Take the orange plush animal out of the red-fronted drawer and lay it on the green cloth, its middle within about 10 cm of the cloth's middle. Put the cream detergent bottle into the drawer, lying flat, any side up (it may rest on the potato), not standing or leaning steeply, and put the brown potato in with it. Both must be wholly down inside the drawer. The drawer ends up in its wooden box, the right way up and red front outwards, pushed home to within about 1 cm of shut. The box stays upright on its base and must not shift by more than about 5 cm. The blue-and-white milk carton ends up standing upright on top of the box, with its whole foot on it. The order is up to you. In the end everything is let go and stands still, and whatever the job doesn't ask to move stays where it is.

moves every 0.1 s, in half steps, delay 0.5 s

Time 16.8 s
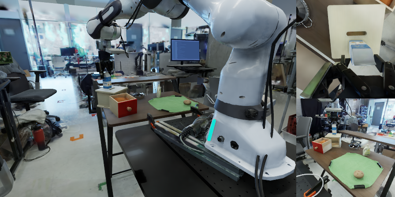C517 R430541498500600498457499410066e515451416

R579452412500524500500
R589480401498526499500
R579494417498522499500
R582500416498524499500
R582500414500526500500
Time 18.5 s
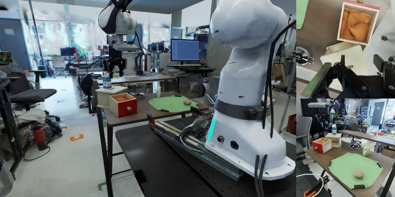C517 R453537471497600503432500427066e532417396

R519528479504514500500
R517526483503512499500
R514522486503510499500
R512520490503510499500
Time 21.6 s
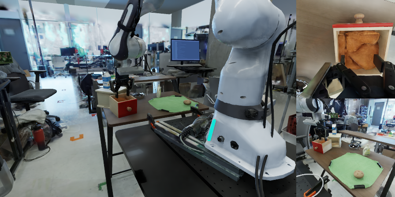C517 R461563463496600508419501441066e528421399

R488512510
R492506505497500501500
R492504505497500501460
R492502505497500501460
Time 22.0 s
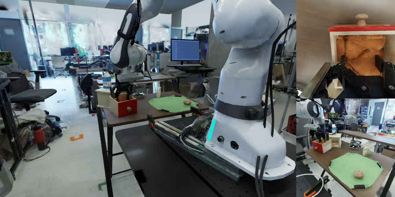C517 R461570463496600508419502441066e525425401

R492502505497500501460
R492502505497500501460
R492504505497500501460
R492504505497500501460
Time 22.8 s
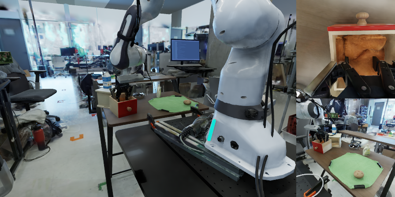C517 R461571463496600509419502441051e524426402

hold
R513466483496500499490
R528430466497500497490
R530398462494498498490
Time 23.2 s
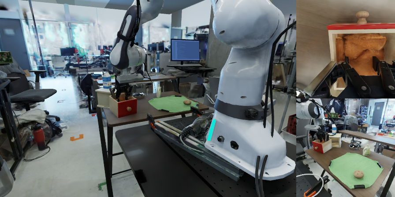C517 R460571463496600509419502441051e524426402

R528374459496498500490
R531362463
R534364466
R552384481500502500490
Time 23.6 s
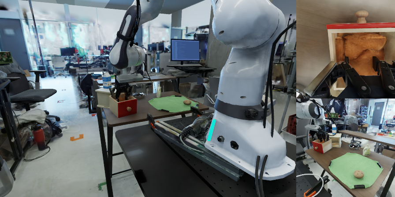C517 R460571463496600507419501442051e525426402

R566402495500508500490
R583442519501514498490
R592474535501518496490
R594498545501520496490
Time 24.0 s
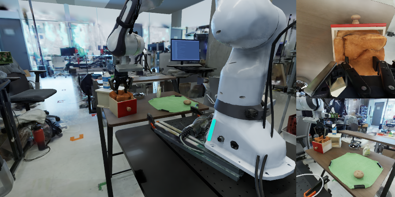C517 R460557461495600504419499441051e530419397

R573506532501516496490
R575506529501516498490
R577506527501518498490
R588506532499520497490
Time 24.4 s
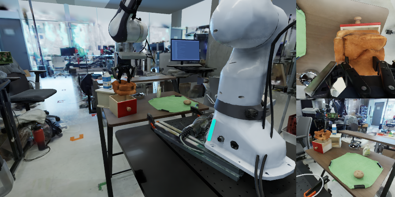C517 R465544464495600505417498445051e537413392

R574504524501516498490
R576504525500516500490
R578504526498518499490
R587504531498520499490
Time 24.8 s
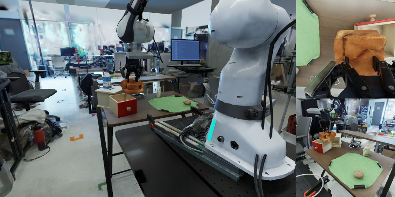C517 R476545471497600505412499452051e539413393

R572504523499516497490
R574504524499516497490
R575504527499516497490
R583504534498520499490
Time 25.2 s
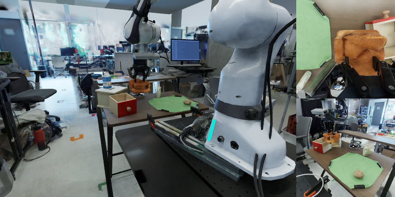C517 R486546477497600504408499460051e542413395

R569502526498516499490
R571502532498516499490
R573502534499516497490
R580504542499520497490
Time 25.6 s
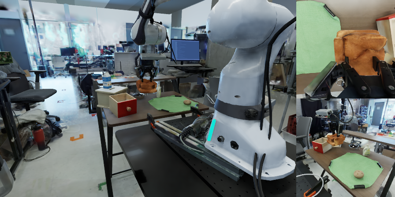C517 R496547483498600503405499468051e544413397

R565502531499514497490
R568508535496516499490
R570512535496518499490
R575514539496520499490
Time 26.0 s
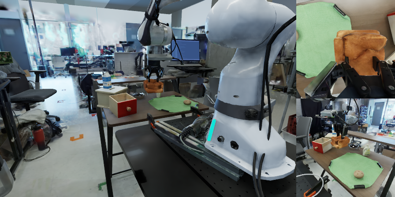C517 R506548488498600503403499477051e546414399

R564512533499516497490
R552520526499514497490
R538524519499512497490
R530528516499512497490
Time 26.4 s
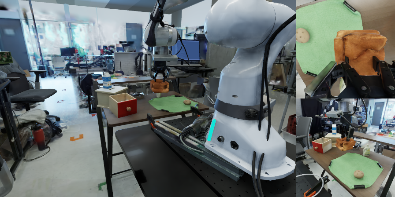C517 R516550494499600502401499485051e548415402

R527526514499512497490
R525522514501512498490
R523516513501510498490
R521512512503510499490
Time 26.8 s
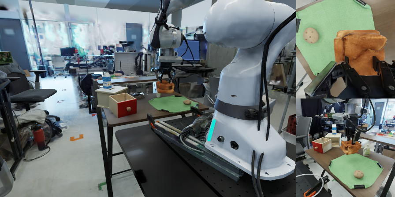C517 R525552499499600501400499493051e549418406

R521510512503510497490
R519510512503510497490
R519508512503510497490
R515504510503510497490
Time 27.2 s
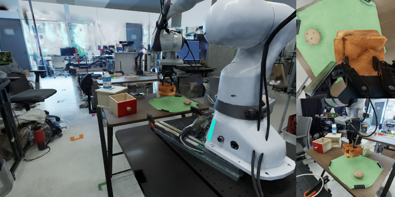C517 R528557500499600499400499497051e549420409

R514500509503508497490
R510498506505506498490
R509496505505506498490
R509496504504506500490
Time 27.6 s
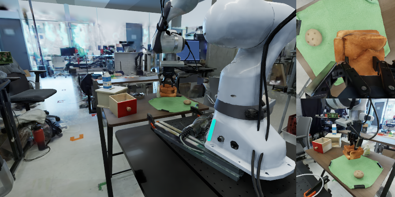C517 R530559501499600498400499499051e549422411

R509494504504506500490
R508496501503506499490
R507496498
R503496497
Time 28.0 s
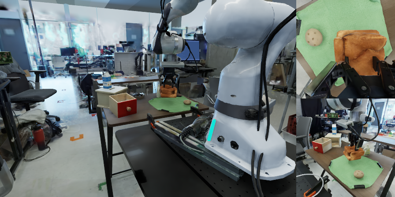C517 R530560502499600498400499500051e549422412

R500498496
R498498493
R498498493
R500498494
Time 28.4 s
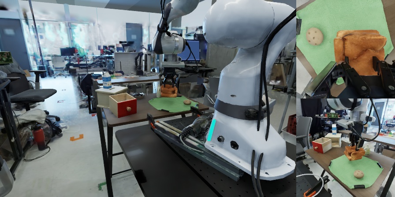C517 R531560503499600499400499502051e549422412

R502498494
R501496496
R501496496
R501494498
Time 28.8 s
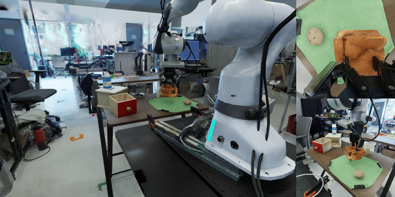C517 R531560503500600499400500503051e549422412

R501496498
hold
hold
hold
hold
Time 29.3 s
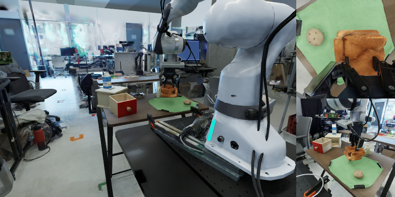C517 R531560502500600499400500503051e549422411

hold
R498520506502498501490
R496540511
R495556513504498501490
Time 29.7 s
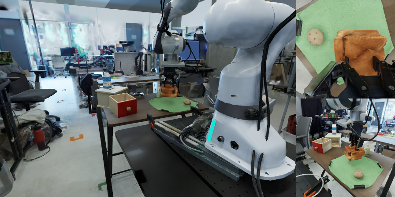C517 R532560502500600499400500503051e549422411

R492570514
R491578512500498504490
R489578511
R489560513498498506523
R489540517500498504523
R490522520500498504523
R490512522500498504516
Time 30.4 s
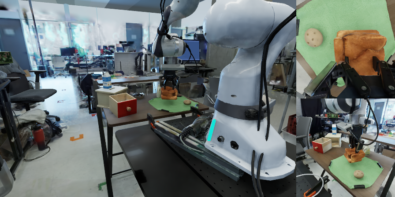C517 R532565502500600501400500503051e548424413

R490512520500498506508
R490512520
R492514516
R496512511
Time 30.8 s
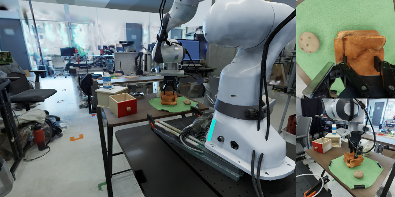C517 R532572501500600501400500503062e547428416

R498510506
R497504501
hold
R499496497
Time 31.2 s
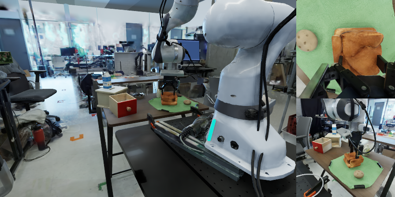C517 R531572503498600501400498503074e548428417

R506456472497500497500
R515416450493500495500
R511390472504502491500
R506372496518506487500
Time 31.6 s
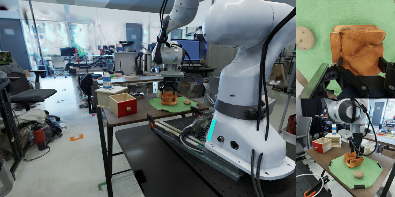C517 R531574504497600501400497503074e548430419

R493404523526510488500
R481444540527512491500
R473482554527512496500
R472502567533512493494
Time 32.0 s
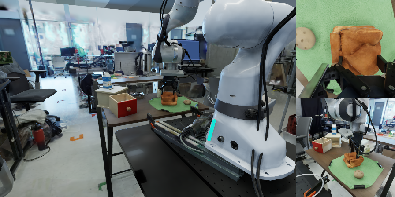C517 R530570504497600500400497502074e548428417

R471506581538514491494
R479506565531512492500
R475506565531512492500
R477502566531512492500
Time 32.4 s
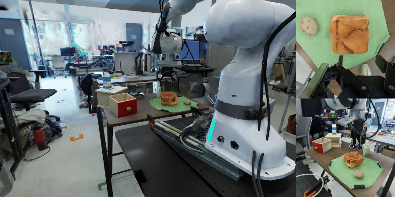C517 R527556510500599511400499505074e547422411

R481498568533512493500
R485498550524508494500
R485500544521508495500
R489498541519506496500
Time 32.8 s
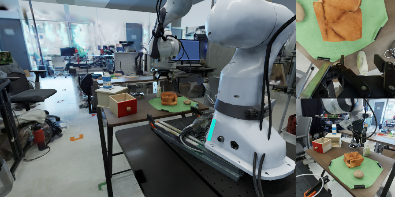C517 R523557519502597526400500510068e542425412

R491494540519506496500
R491496535519506496500
R492496531517506496500
R492496527515506495500
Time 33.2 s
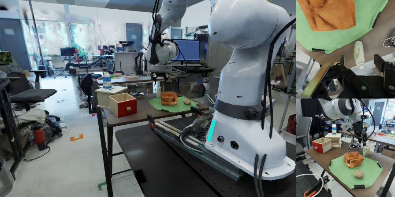C517 R519557527505593537401500514068e535430414

R491496524514504497500
R491494524514504497500
R494494521514504497500
R498494516510504497500
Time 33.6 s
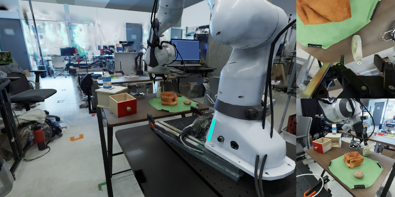C517 R518557531506590543401500516068e532433414

R499494513507502498500
R501494509507502498500
R502492507507502498500
R502494505505502498500
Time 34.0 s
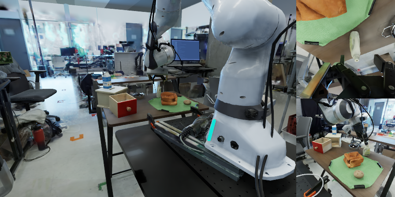C517 R516557534508588547402500517068e528435414

R502494505
R501496503
hold
hold
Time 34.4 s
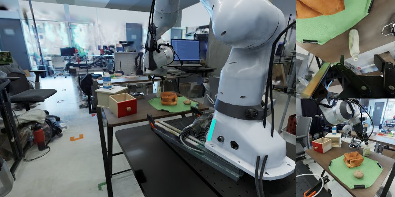C517 R516558535509587548402500518068e527436414

hold
hold
hold
hold
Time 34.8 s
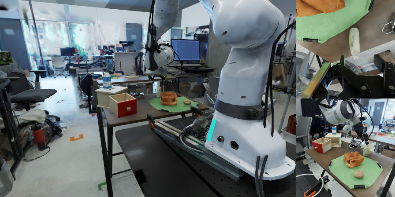C517 R516557536510586550402500518068e526436414

R498522510501500503500
R496546522504500506500
R498568527504500506500
R500582528502502505500
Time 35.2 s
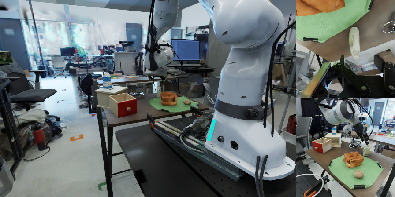C517 R516557536510586550402500519068e525437414

R498588527
R496586526
R493574525500502506500
R491564524500502506500
R491548522500502506500
R493536519502502507500
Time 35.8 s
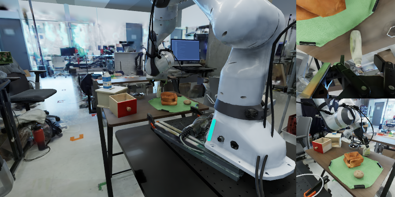C517 R517565538510585552402500519068e524443418

R492526516502502507500
R493520512500502506500
R495512507
R497504501497502503500
